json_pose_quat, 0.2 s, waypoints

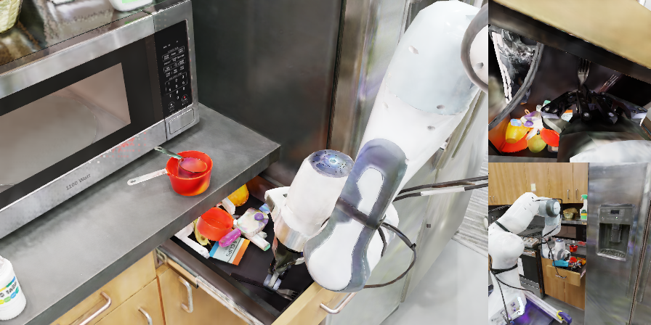R 572 123 -124, 22 11 -97, -43 90 1, 11. Camera 101 603 720, 59 -51 -63, -66 -75 0
{"arm": {"position": [0.572, 0.123, -0.124], "rotation": [0.121, -0.218, 0.968, 0.031], "gripper": 0.011}}

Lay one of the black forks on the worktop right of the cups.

{"arm": {"position": [0.572, 0.117, -0.075], "rotation": [0.118, -0.215, 0.969, 0.029], "gripper": 0.000}}
